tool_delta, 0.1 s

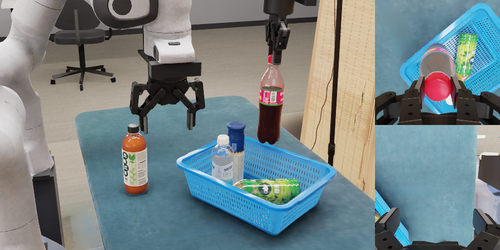R -41 382 902, -2 100 1, -97 -1 -24, 85. L 221 312 1207, -1 100 0, 13 0 -99, 29. Camera 684, 0 38 92, 100 0 0

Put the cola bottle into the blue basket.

L480518518500501500471
